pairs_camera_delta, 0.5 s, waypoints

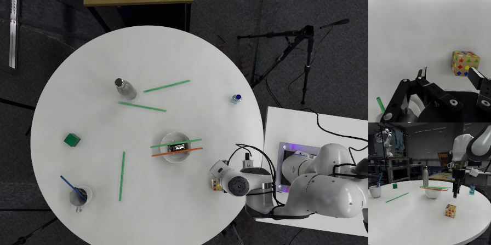R 181 243 1264, -2 6 100, 2 100 -6, 80. Camera 1389, 0 -9 -100

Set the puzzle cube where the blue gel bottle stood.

position x=-14 y=+62 z=+11 rotation rx=-1.4 ry=+1.1 rz=+0.5 grip=-1
